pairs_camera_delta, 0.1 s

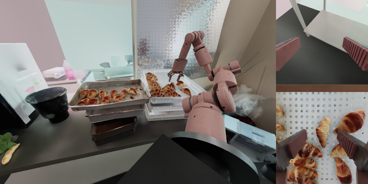R 301 -97 795, 0 67 75, 100 -2 2, 62. L -729 632 389, -53 35 77, 69 -34 64, 81. Base. Head -44 29. Camera 567, 0 -87 -49

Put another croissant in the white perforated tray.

R: position x=-5 y=-4 z=-2 rotation rx=+0.3 ry=-0.6 rz=-0.4 grip=+2 | L: position x=+0 y=+0 z=+0 rotation rx=+0.1 ry=+0.0 rz=-0.1 | head pan=+0.1 tilt=-0.1
